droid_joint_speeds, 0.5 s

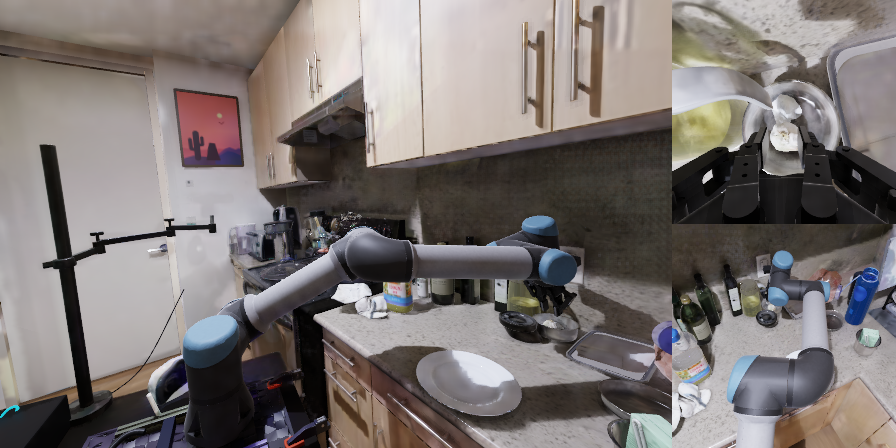R joints -204 -27 32 -113 -77 -17, 934 -217 89, 38 7 -92, -7 -99 -10, 28. Camera 22 -658 468, 42 90 -10, 90 -43 -6

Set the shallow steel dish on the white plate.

[0.00, 0.00, -0.01, 0.00, 0.00, 0.00, 0.68]
